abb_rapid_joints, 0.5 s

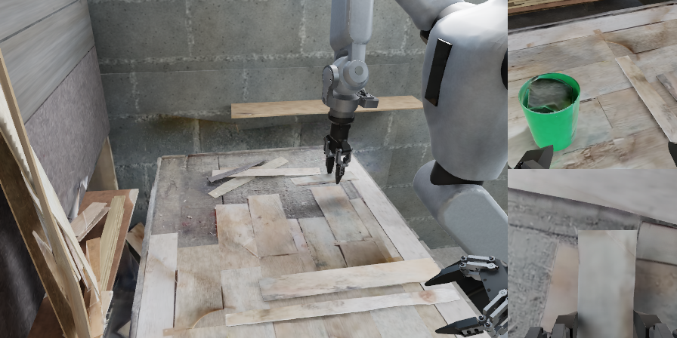R joints 70 81 -120 126 -2 11 -31, 292 -96 66, 1 0 -100, -28 96 0, 45. L joints 138 -58 -94 -125 -51 21 34, 276 450 155, 79 -21 -58, -24 -97 3, 90. Camera 581 867 639, -6 -87 -49, -100 6 1
T_ROB_R: MoveAbsJ [70.3,80.6,-120.4,126.0,-2.5,10.8,-30.5], vmax, fine, tool0;
T_ROB_R: g_MoveTo 44.6;
T_ROB_L: MoveAbsJ [138.3,-58.5,-94.2,-124.7,-50.9,20.6,34.1], vmax, fine, tool0;
T_ROB_L: g_MoveTo 89.8;

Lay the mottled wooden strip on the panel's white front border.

T_ROB_R: MoveAbsJ [53.9,87.1,-101.0,128.5,10.9,-14.6,-46.0], vmax, fine, tool0;
T_ROB_R: g_MoveTo 31.1;
